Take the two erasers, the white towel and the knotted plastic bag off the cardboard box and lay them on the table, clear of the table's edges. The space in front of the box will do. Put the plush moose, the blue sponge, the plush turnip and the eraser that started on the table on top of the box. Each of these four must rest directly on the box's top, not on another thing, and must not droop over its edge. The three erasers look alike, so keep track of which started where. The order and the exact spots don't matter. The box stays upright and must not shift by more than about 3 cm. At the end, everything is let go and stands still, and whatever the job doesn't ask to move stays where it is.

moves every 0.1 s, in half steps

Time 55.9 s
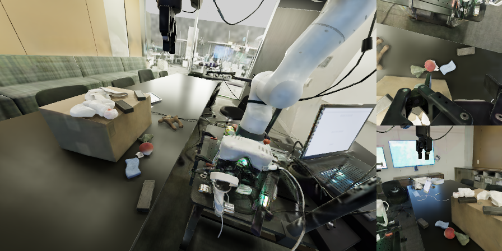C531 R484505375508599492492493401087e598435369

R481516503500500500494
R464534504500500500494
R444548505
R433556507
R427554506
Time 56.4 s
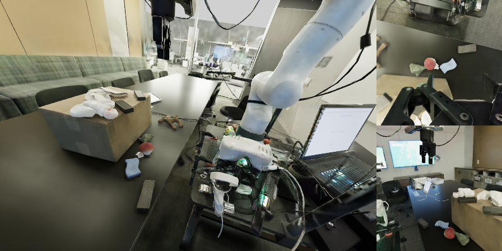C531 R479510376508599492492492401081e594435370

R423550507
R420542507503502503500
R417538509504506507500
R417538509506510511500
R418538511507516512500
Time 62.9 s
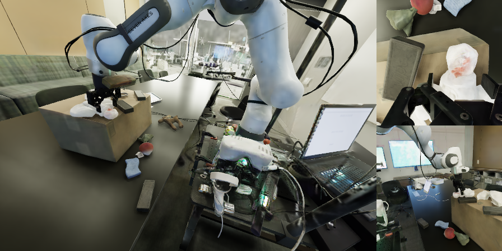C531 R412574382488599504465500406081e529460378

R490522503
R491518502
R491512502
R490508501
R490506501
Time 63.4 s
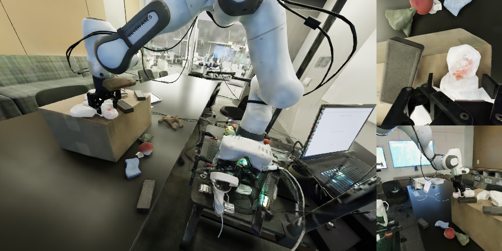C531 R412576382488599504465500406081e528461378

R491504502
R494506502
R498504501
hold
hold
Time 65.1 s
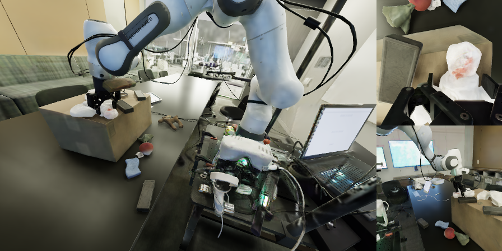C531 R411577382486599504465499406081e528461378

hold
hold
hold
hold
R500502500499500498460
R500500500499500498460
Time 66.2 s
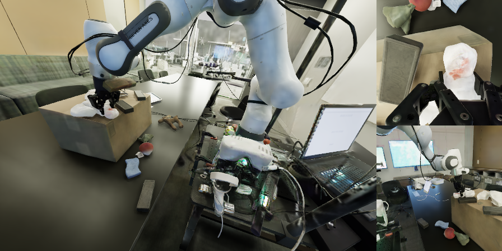C531 R411577383486599505465499406050e528461378

R499502498499500498460
hold
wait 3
R495478473
R491456445
R490444420
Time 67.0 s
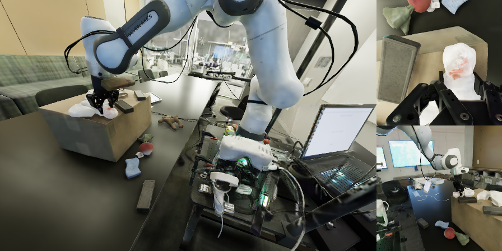C531 R410575380487599504465499406049e528460377

R492438403
R497454424
R501462429
R502468431
R506470422
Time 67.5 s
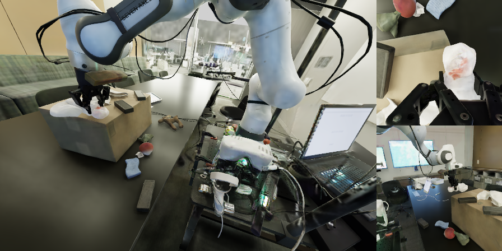C531 R410567364487599504465499406049e530458372

R507470411
R511474407
R514478410
R519486414
R522494417
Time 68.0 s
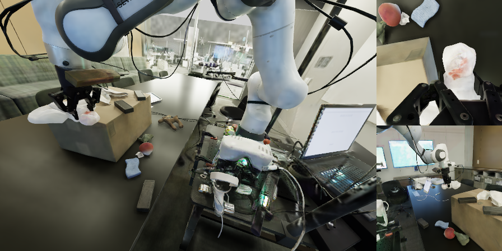C531 R412564346487599502465498406049e531457367

R529506422504500502490
R534516425
R542530431
R543540436
R541550443
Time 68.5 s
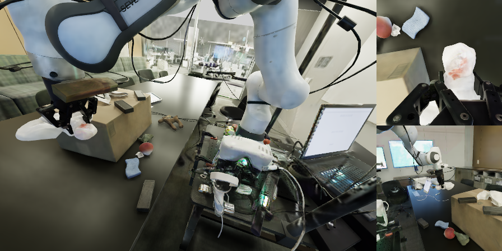C531 R419569332489599504465500406049e532457362

R541556446502500506490
R539562450501498507490
R537568451501498507490
R537572454501498507490
R537574457499500506490
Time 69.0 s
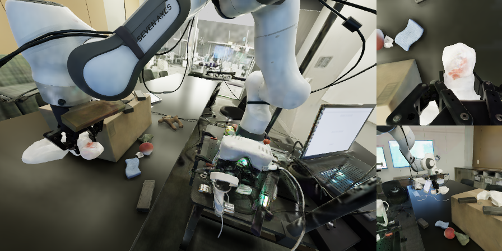C531 R427580323489599505466501406049e532458358

R535576458499500506490
R534576459499500506490
R533576462501500507490
R532576463499500508490
R530578464499498508490
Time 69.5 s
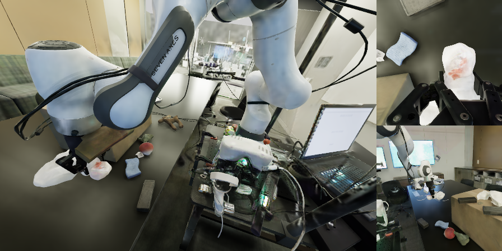C531 R435594315489599505466501406049e529462354

R532580466499498508490
R530582467499498506490
R528582469499500506490
R527582470499500506490
R525584471498500507490
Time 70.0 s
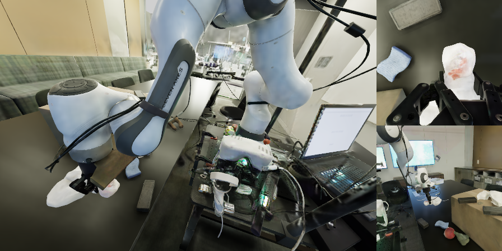C531 R442609310489599505466501406049e526467349

R524586472498498507490
R521588475498498507490
R518590477498498507490
R516592479498500507490
R506566482498500507490
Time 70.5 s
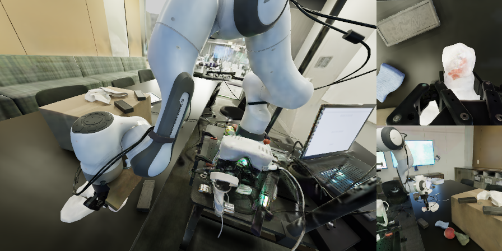C531 R448623307489599505466501406049e523474344

R499562483498500507490
R493554482499498508490
R490552485499498508490
R490542485498498507490
R490538485498498507490
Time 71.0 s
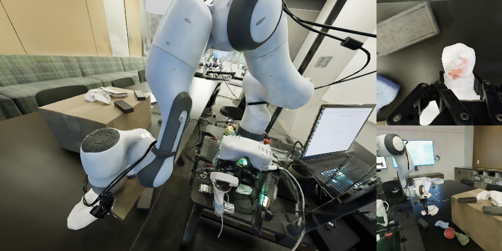C531 R450634306489599505466501406048e521481340

R487534487498498507490
R488532489498498507490
R488530489498498507490
R488528489498498507490
R488526489498500507490
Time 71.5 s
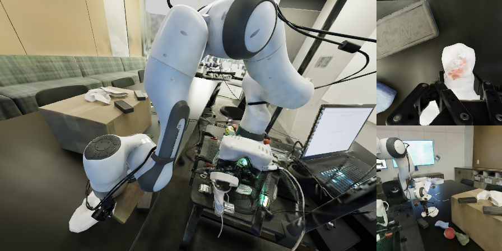C531 R450639306489599505466501406048e519485339

R490526488498500507490
R491524489498498507490
R491520489498498507490
R491514489497498505490
R490508491497498505490
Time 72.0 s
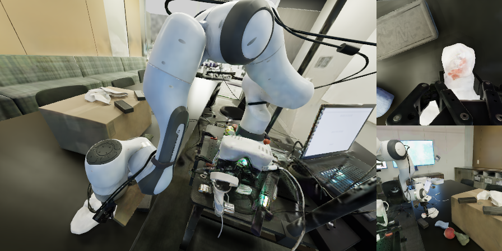C531 R450641306489599505466501406048e519487338

R490504491497498505490
R490504491497498505490
R491504492497498505490
R494506492
R496506495
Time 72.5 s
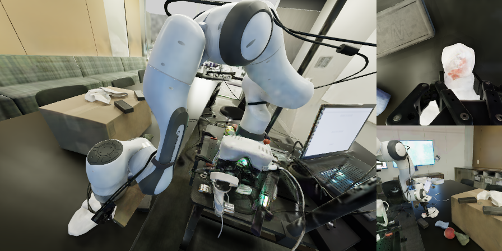C531 R449642305487599504466500406048e519488338

R497504497
hold
hold
hold
R500500500502500499522
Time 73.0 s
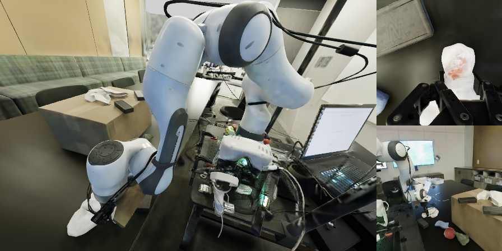C531 R448642304486599504467499406048e518489338

R500500500502500499522
R501500502502500499522
R501500502502500499515
R501498502502500499507
hold
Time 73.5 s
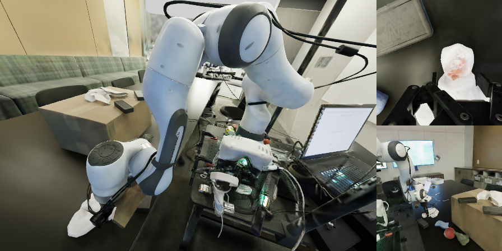C531 R448642304486599504467499406070e518489338

hold
R503498503
R503498503
R503498503
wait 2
R506450498
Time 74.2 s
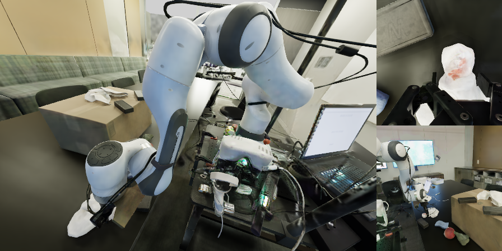C531 R448642304487599504467500406070e518489338

R511402494
R512360495500500500517
R518330500500500500517
R519326523499500498514
R519332544499500496505
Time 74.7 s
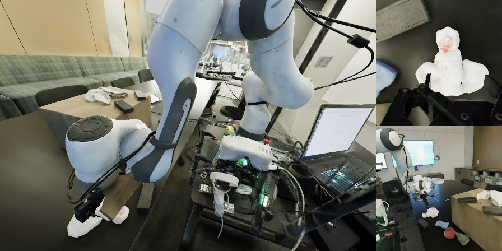C531 R445620304484598506466500406087e525474341

R517356567498500494500
R514378579495498494500
R512402583494498492500
R512416581494500492500
R511424576494502492500
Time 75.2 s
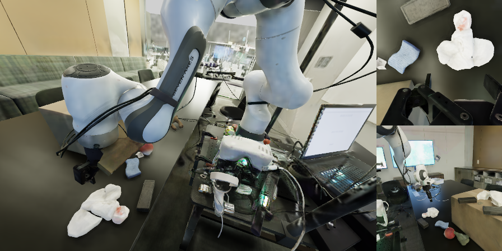C531 R442599318485599507463501407087e532459352

R510428572494506492500
R508432569494506492500
R508434569492508491500
R505436569492508491500
R504438570491508492500
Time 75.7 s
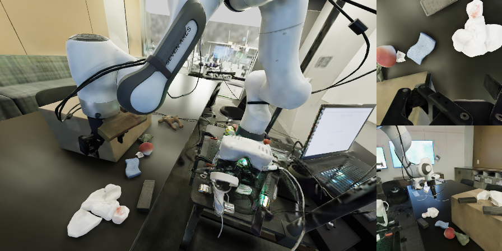C531 R439587333489599507456502410087e537453359

R502440568492508494500
R499440568492508494500
R498442567492508494500
R495444566492508494500
R490444566491506495500
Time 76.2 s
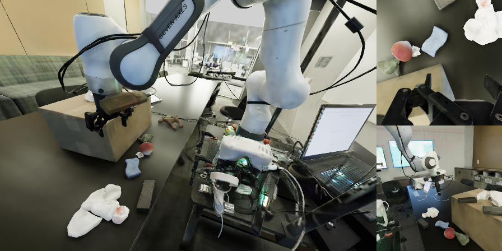C531 R437578346492599507450502414087e541449364

R488446567491506495500
R485448567491506495500
R484450568491508495500
R482452569492508496500
R481454568492508496500
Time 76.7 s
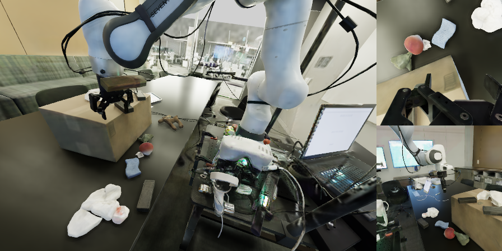C531 R434568362495600505443502418087e543448369

R481458568492506496500
R481458568491506495500
R478460568492506496500
R477462569492506496500
R474466569492504496500
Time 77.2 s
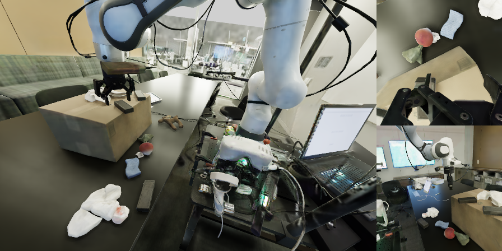C531 R431560377498600504437502422087e543448373

R473472567492500499500
R467480567492498499500
R467486567492496499500
R464494566492496499500
R461498569493496501500
